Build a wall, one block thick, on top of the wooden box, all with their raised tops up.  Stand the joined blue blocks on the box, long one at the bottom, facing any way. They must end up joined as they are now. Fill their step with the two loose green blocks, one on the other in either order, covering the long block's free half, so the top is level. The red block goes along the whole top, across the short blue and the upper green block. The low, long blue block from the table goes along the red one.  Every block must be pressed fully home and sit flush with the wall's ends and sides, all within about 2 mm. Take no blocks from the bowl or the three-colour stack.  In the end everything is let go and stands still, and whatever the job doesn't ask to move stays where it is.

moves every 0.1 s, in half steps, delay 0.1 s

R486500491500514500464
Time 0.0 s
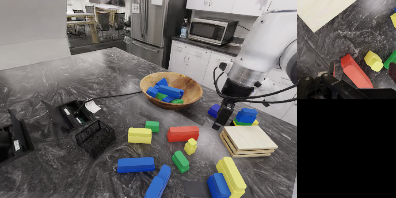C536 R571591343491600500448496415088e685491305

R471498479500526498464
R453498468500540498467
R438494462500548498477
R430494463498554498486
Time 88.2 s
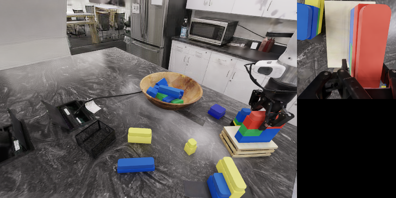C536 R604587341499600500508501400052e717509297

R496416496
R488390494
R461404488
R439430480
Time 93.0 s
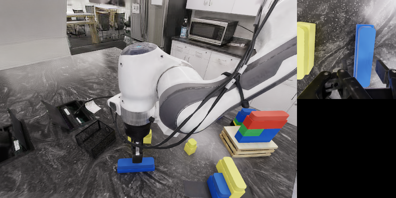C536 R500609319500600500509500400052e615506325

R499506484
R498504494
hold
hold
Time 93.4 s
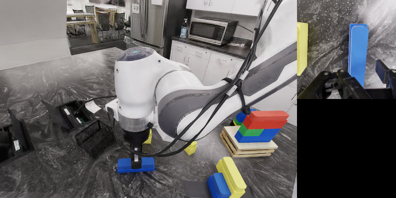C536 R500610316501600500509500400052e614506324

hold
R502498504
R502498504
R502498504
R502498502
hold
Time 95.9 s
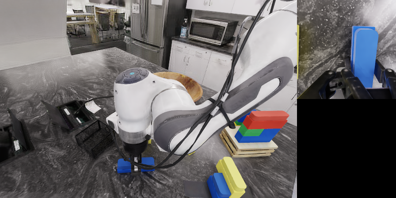C536 R500621316503600500510500401042e609510326

R498510502
R498510502
R500510502
R502506502
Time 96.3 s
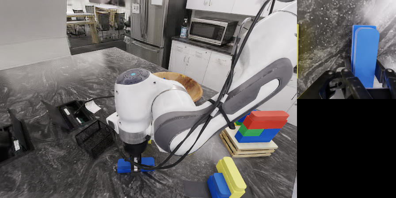C536 R500622317502600500510500401042e609510326

hold
hold
R502496500500500502460
R502496500500500500460
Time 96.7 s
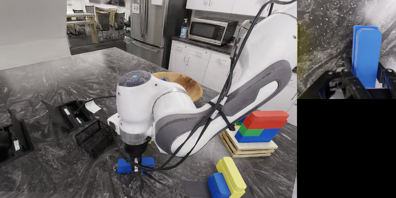C536 R500623317501600500510500400041e609510326

R502496500500500500460
R504498498500500500468
R504496498500500500468
R504496498500500500468
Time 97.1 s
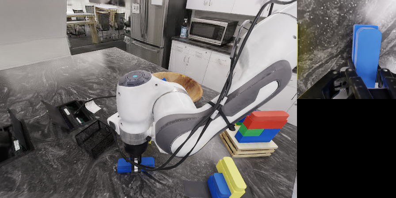C536 R500623317500600500510500400032e609510326

R504496498
R502496498
hold
hold
hold
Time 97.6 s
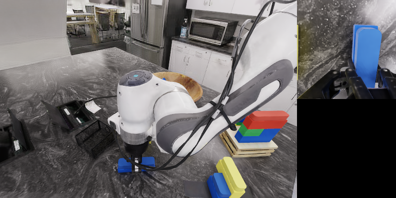C536 R500623317500600500510500401032e610510325

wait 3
R500476500
R500450500
R518410503
R536380507
R558380510
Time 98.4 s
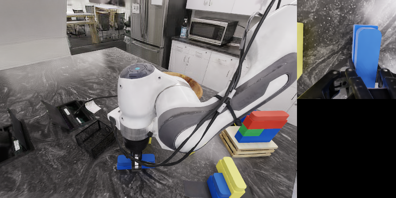C536 R500614317499600501509501400032e614506325

R577396515
R593424518
R603444520496498496490
R605456520496496496490
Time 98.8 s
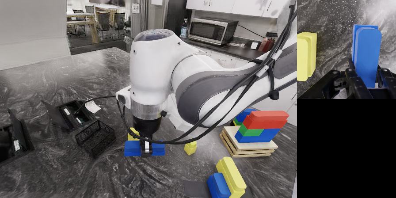C536 R508600319498600501508501400032e624499323

R607458520498496496490
R605456520
R605454518
R605452518
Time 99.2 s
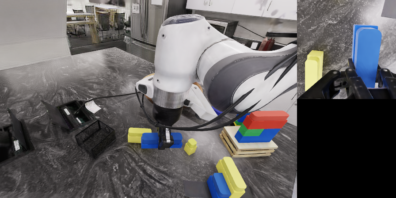C536 R522594322499600501508501400032e638492321

R603452518
R603452520
R601452520
R601452520
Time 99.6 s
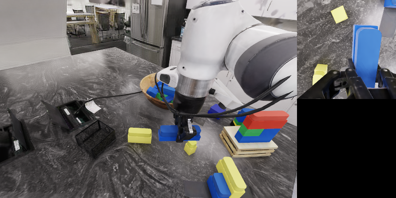C536 R534588325499600501508501400032e650489318

R599452520
R597452520
R597450520
R595450520
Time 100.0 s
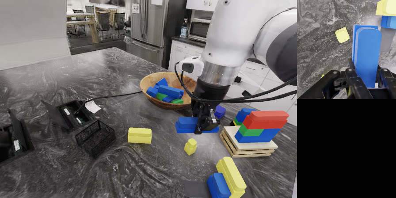C536 R549581328500600501508501400032e666488314

R595450520
R595452518496498500490
R595452518
R597458520
